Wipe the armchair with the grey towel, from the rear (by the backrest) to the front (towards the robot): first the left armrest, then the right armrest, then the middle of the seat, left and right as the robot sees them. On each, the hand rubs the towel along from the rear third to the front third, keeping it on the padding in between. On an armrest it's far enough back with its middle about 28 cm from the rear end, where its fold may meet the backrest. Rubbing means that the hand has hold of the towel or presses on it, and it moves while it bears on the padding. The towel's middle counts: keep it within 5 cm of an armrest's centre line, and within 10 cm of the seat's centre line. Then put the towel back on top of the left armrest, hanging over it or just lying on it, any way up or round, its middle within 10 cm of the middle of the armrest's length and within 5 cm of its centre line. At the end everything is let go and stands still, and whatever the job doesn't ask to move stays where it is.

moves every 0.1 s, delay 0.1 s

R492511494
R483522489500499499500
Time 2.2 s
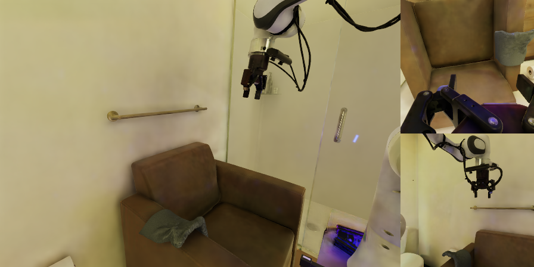C512 R553504431489599502426493433088e617442325

R478530485
R473536482
R472538481501499499500
R473538480
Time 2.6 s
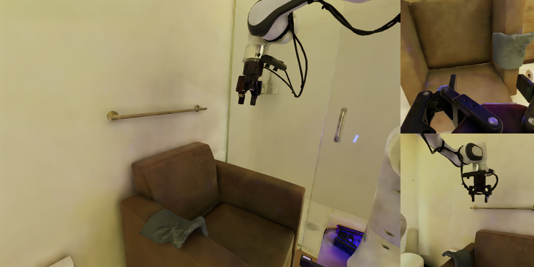C512 R547512428491600501427494431088e616442325

R473538480501500500494
R473537480500500500494
R474537480500500500495
R473537480
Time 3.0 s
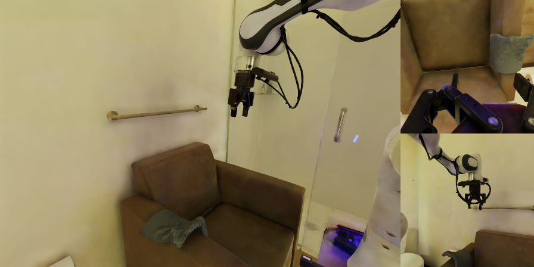C512 R539523422493600501429496430081e615442326

R472538480500500500500
R472537480
R472537480500500500500
R472537481
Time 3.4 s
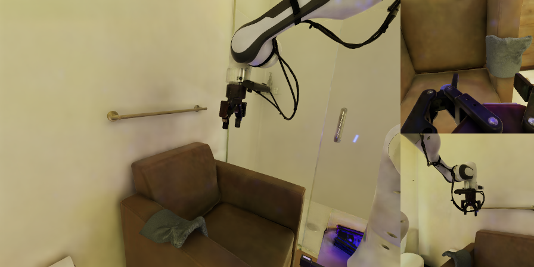C512 R530534417494600501430496429081e611442328

R473537481500500500500
R473538481500500500494
R473538480500500500494
R473537480500500500495
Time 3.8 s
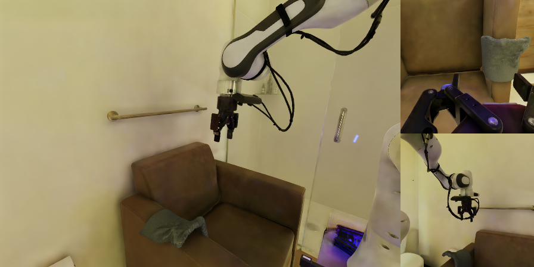C512 R522545411495600501431497428078e606442330

R472537480
R472537481500500500500
R472537481
R472538481500500500500
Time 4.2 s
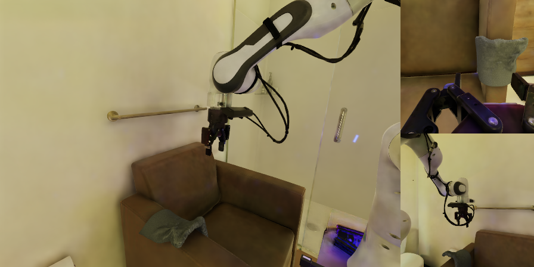C512 R514556405496600501432498427075e600442334

R472538481
R473538481500500500500
R472537481500500500494
R472537481500500499494
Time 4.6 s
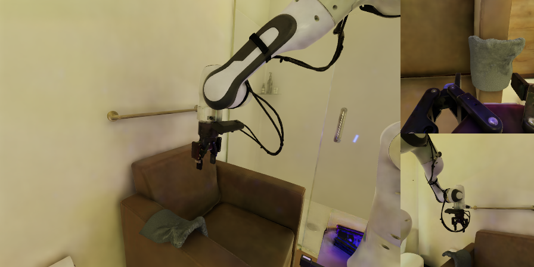C512 R506567400497600501433499426075e592444338

R471536482500500499495
R470536484
R469535486500500499500
R471533488
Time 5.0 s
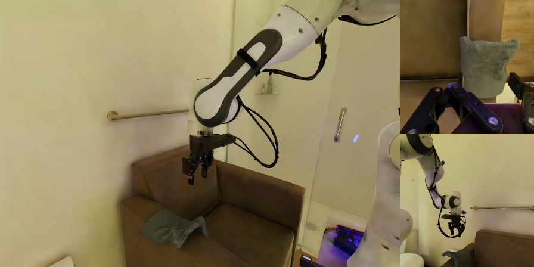C512 R498578393498600500434499425069e584447341

R477526492
R480522494501500499500
R483518496
R485515496
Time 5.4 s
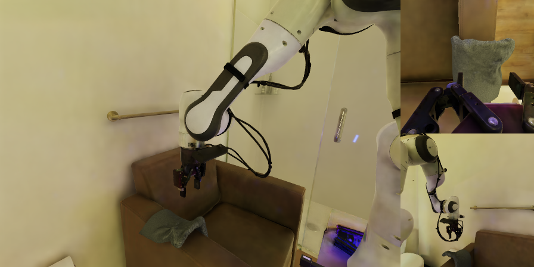C512 R492586389499600499434499424069e576451344

R486513497
R488510498501499500500
R490509498
R491508499
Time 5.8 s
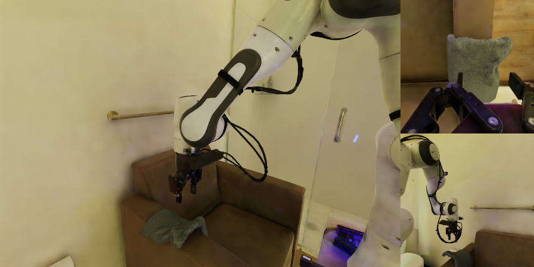C512 R489590388499600499435499424069e573453345

R491508498
R491508498
R492506499
R494504500
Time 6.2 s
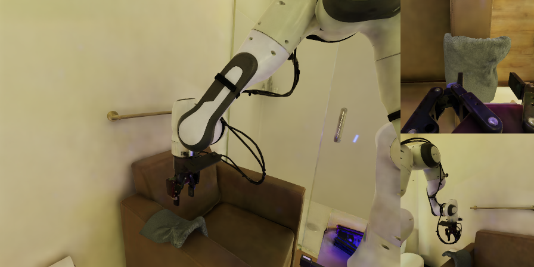C512 R487592387499600499436499424069e571454346

R496502501
R497501501
R497500501
R498500501
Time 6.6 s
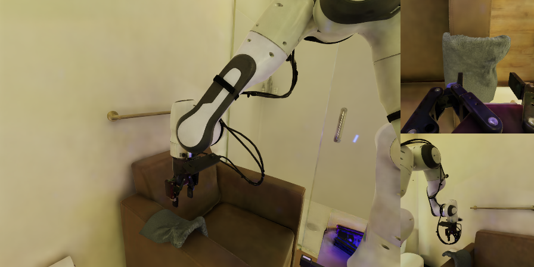C512 R486593387499600500435499424069e570455346

hold
hold
hold
hold
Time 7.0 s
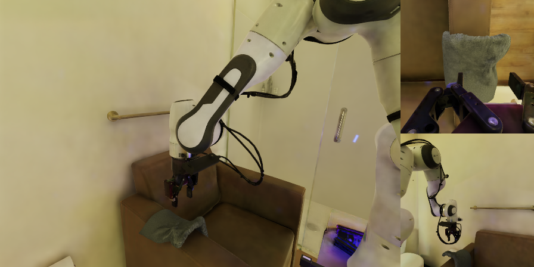C512 R486593387499600500435500424069e569455347

R494512506
R487524512
R483533516
R480540520
R478543522
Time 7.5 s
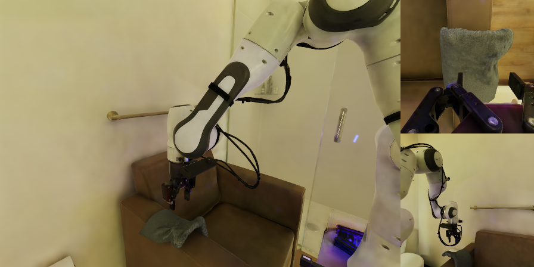C512 R483598389499600500435500424069e565458349

R479545522
R481545520
R487534515
R491530512
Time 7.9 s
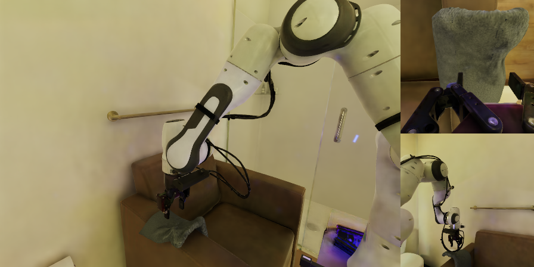C512 R478611393499600500435499424069e557467355

R495526509
R497523508
R499521507
R499518507
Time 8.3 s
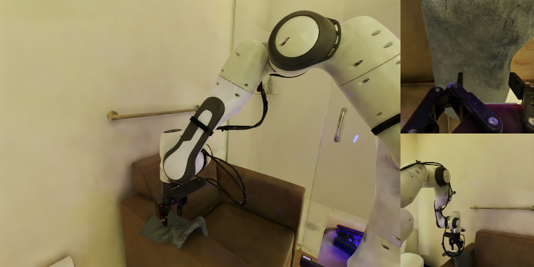C512 R476619394499600499434499425069e553473358

R500514507
R501511506
R501510506
R502509506
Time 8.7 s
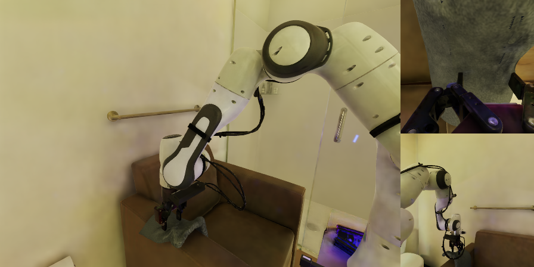C512 R475624395499600499434499425069e550477359

R502510506
R502509505
R502507505501498499460
R502504505501498499460
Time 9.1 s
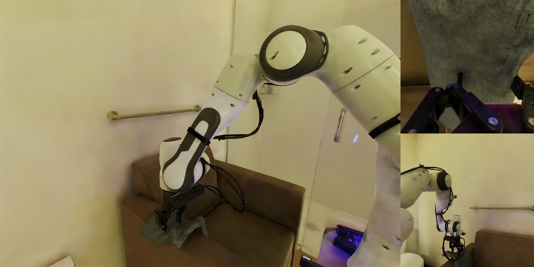C512 R475626395499600499434499425068e550478359

R502502505501498499460
R503502503501498499460
R504503502501498498460
R505504500500498498461
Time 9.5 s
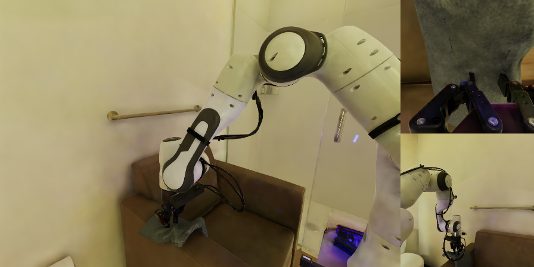C512 R475626396499600500434499424034e549479360

R504504498500499499471
R501503495499499499480
R501503494499499499483
R501503494499499499483
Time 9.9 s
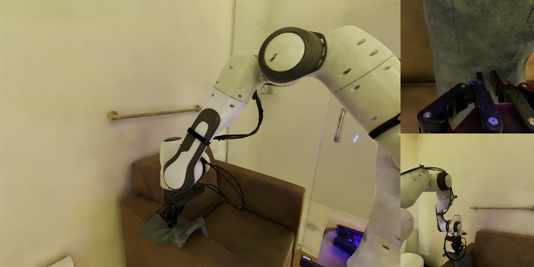C512 R476626398499600501435500424017e549479360

R501503494499499499483
R501503494
R501503494
R501503494
R501503494
R501503494
R501503494
R501503494
R501503494
R501503494
R501503494
R501503494
R501503494
R501503494
R501503494
R501503494
R501503494
R501503494
R495495501
R489486509
R478485518
R468487527
R463490531
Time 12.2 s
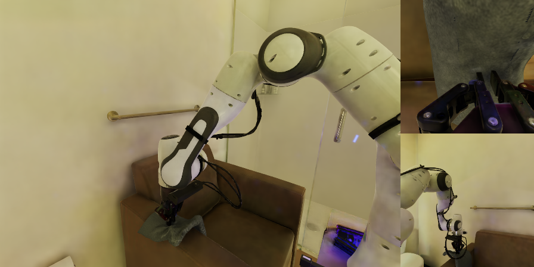C512 R472624401500600501435501424017e549481360

R464496530
R467500527
R475505521
R482507515
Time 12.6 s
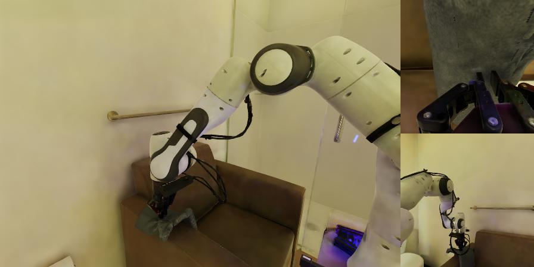C512 R463623408500600502435501424017e546486362

R489508510
R494508506
R508504495
R520503485
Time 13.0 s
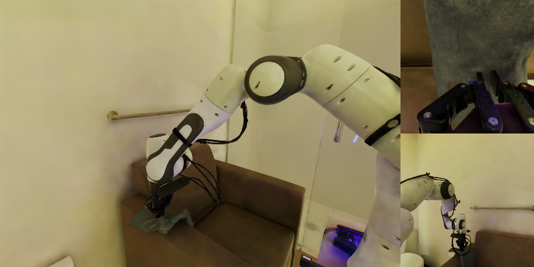C512 R461626410500600501435501424017e544490364

R523503483
R535502473
R546502464
R555503457498500498490
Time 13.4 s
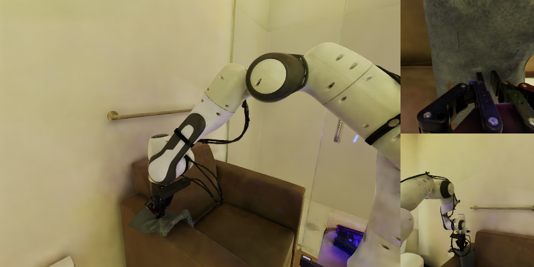C512 R462626409498600503436500424017e545488363

R562504452497500497490
R566504449497501496490
R557504456496501495490
R557504456496501495490
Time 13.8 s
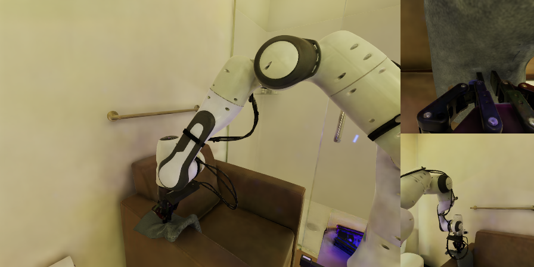C512 R470626402496600504437500423017e548481360

R558504455496502495490
R561504452496502496490
R564504450496502495490
R566504448496502495490
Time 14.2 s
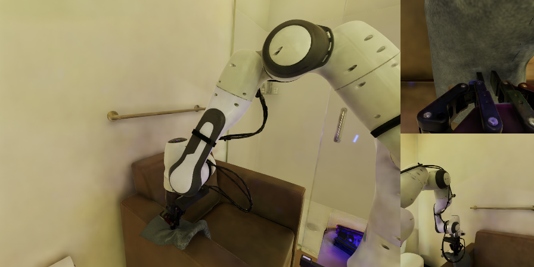C512 R479626394497600503437500422017e551476357

R557505456496502495490
R558505456496502495490
R558505455495502494490
R562505452495503494490
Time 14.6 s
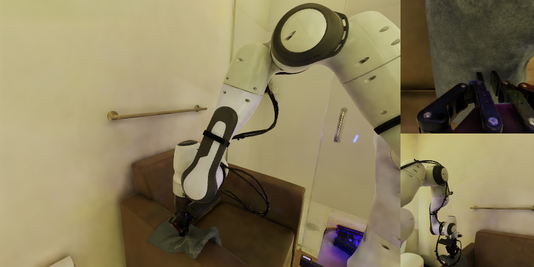C512 R489626386497600503437500422017e553471354

R565505449495503494490
R556505457496503495490
R557505456496502494490
R556505457496502494490
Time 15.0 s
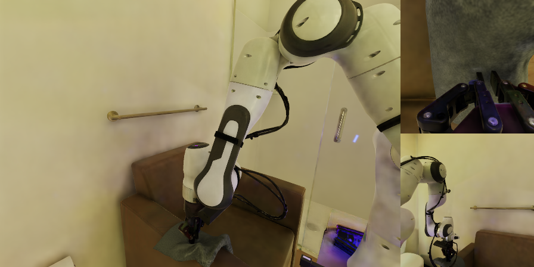C512 R498626379498600502437500422017e556467352

R556505456496502495490
R551495461496503495490
R546486465496503495490
R538472473497503495490
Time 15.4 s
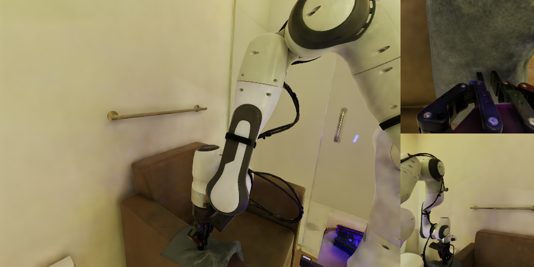C512 R506626372499600501437500422017e559464350

R528458483498502496490
R517447493498502497490
R509439500499503499490
R507450500
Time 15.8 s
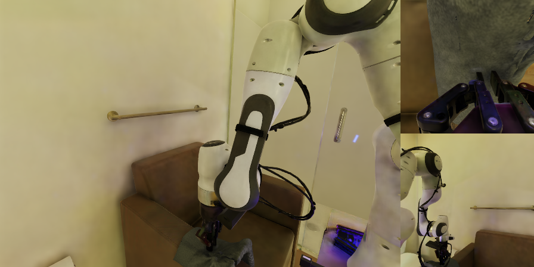C512 R511620368503600499437501422017e564459346

R509463499
R511477497
R511485497
R510488497
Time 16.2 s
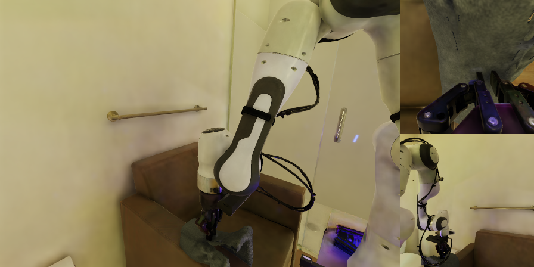C512 R511612369502600500437501423017e570453343

R508488497
R506488498
R504489498
R502492499
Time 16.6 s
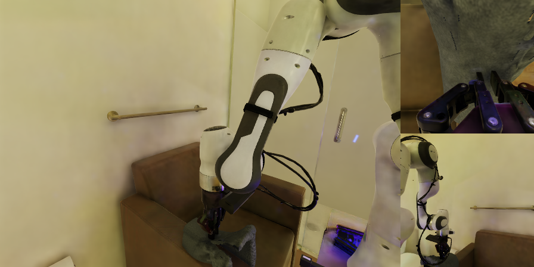C512 R513610369503600499435501424017e572452343

R501496499
hold
R499502500
R499503501
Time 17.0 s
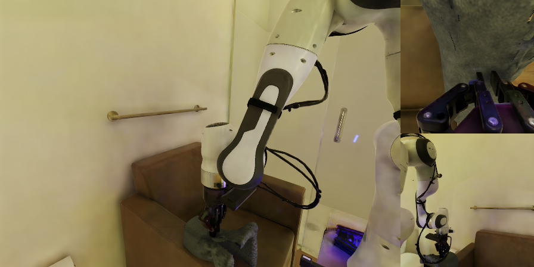C512 R514608368502600498435500424017e575451342

R499503501
R499503501
R498503501
R498503501
R498503500
R498503500
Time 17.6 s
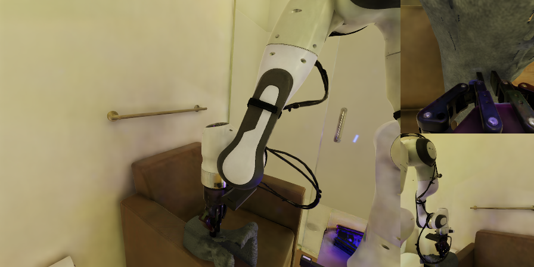C512 R514608368502600498435500424017e575451342

R505491516
R512479532501500502490
R520467548502500502490
R525457557503500503490
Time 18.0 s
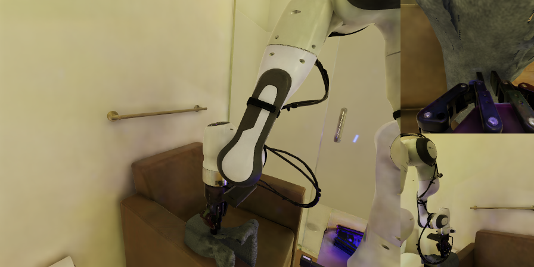C512 R515607373502600498435500424017e576450342

R527458553503500503490
R526463546502500502490
R526469539502499502490
R524475536
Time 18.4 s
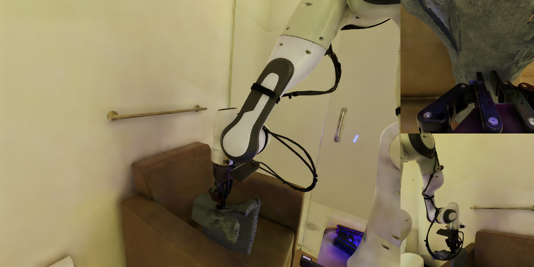C512 R522598390499600501435500424017e584447343

R524479537502500502490
R523481538502500503490
R523482540502500503490
R522483542502500503490
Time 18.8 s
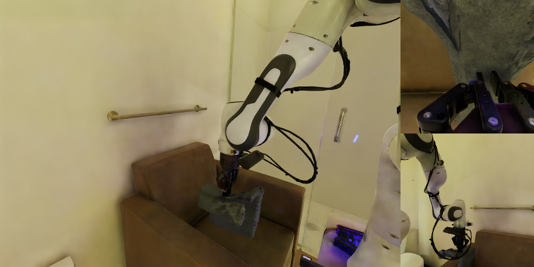C512 R529593402497600502435500424017e589446343

R520483543502500503490
R519484544502500503490
R518485545502500502490
R518486545502500502490
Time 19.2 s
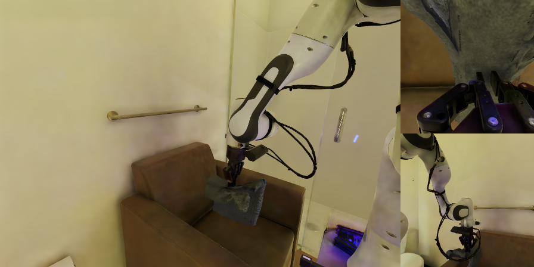C512 R535590414495600504435500424017e591445345

R518488545
R518490546502500502490
R518493547
R518494548502499502490
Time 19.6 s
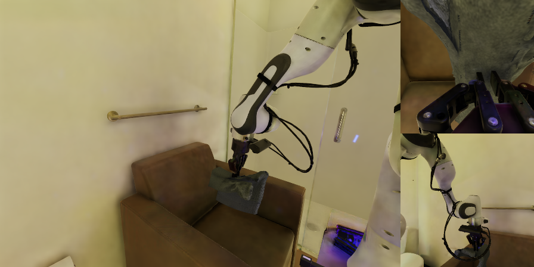C512 R542586427492599507435500424017e593446347

R518495549
R517495549501500501490
R517494550501500501490
R517494551502500501490
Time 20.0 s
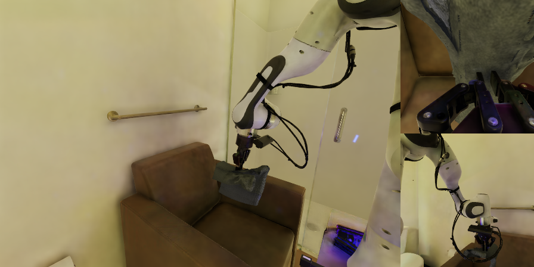C512 R549584441489599509435500424017e593447352

R518495551
R518495550502500501490
R518495550
R518495550501499502490
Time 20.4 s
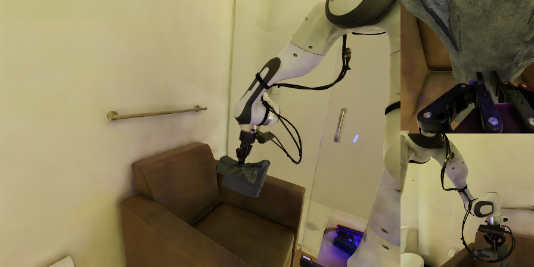C512 R554582453488599510435500424017e592449357

R519495551
R519495552501500501490
R519496552502500501490
R518496552
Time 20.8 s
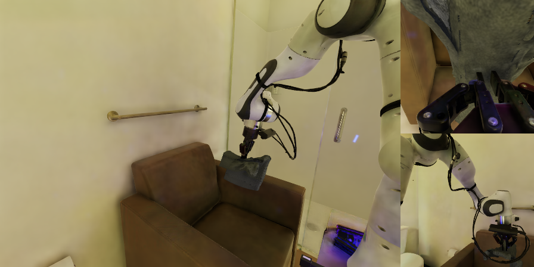C512 R560579466485598512435500424017e592451363

R518497552502500501490
R518496552502500501490
R519497553502500501490
R519498553501499501490
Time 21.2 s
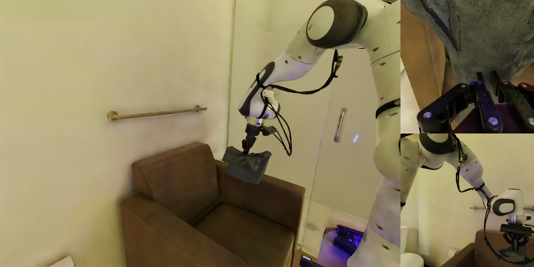C512 R566577479483598514435500424017e593455369

R519498552501499501490
R519500553501499501490
R518501553502500501490
R518502554
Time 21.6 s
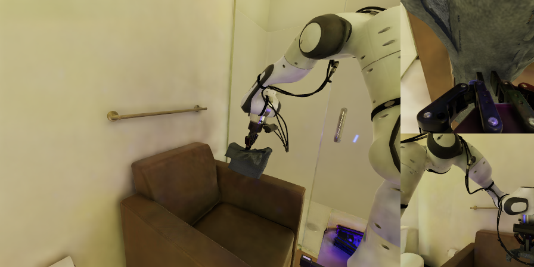C512 R573576492481597515435500424017e594460377

R517503554501500501490
R517503554501499501490
R517504554501499502490
R516505555
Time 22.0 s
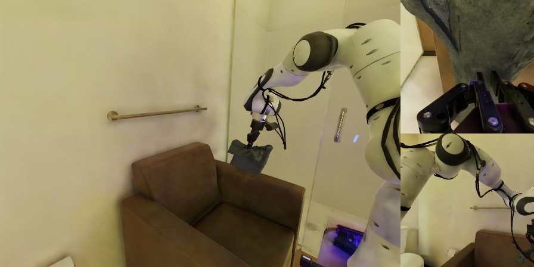C512 R579575506480597517435500424017e595466385

R516506555502499501490
R515507555502499501490
R515508555502499501490
R514509555502500502490
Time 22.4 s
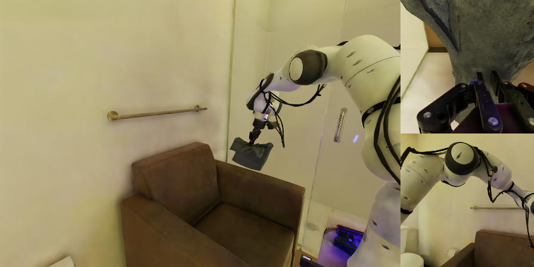C512 R586575519478596518435500424017e599476393

R511516554
R508523553502499502490
R499535543503499502490
R490545533503499502490
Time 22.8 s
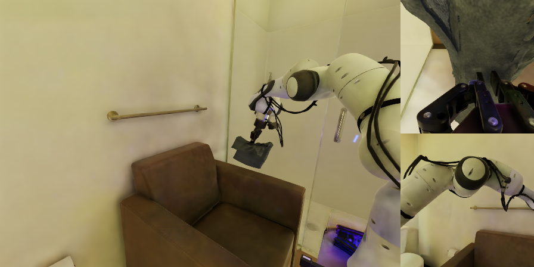C512 R591577532476595519435499424017e602488402

R480549519503499502490
R473548511503500501490
R468541502503500500490
R465535495503500499490
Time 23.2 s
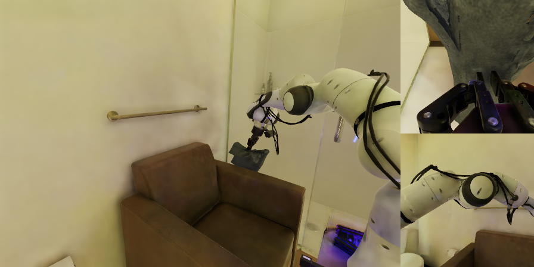C512 R587591535472594520436497424017e603500406

R462530489503500498490
R462529482503501498490
R462528478502501498490
R465530480
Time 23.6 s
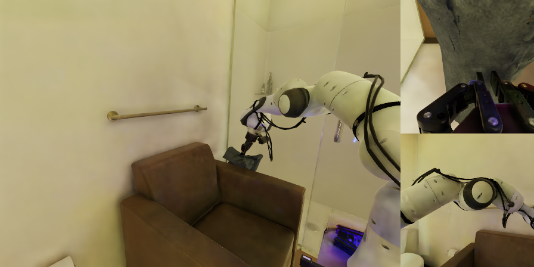C512 R576600533471593521436498423017e598502406

R468530484
R478531499501502498490
R487532511501502498490
R493528516502503498490
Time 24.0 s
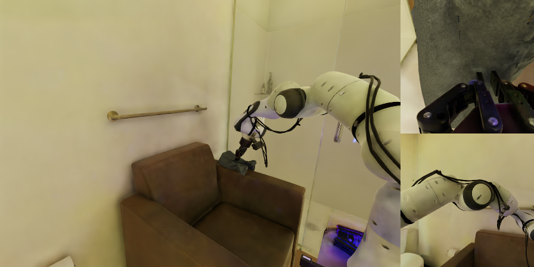C512 R566608530471594520437497422017e594505406

R500527521502502498490
R504524521501502498490
R506522520501502497490
R506519515501501497490
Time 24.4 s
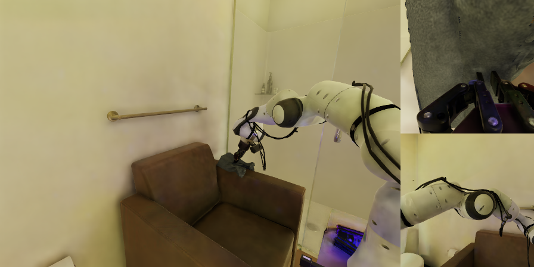C512 R566613533471593521436497423017e595512408

R505522510501500496490
R503524505501500496490
R502525503500500496490
R502526501500500495490
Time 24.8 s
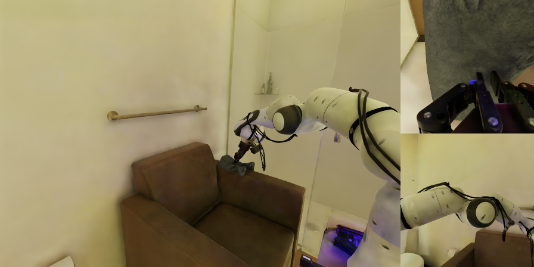C512 R567614536470593522436498424017e596518409

R501525499500500495490
R501526498500500495490
R501528497499500495490
R501528497499500495490
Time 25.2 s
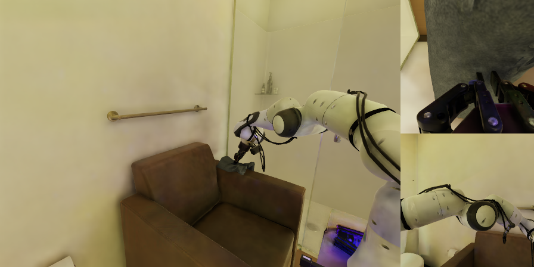C512 R567615537470593523435498424017e596521409

R502527496499500495490
R502525496499499496490
R502524495499499495490
R502523495499499495490
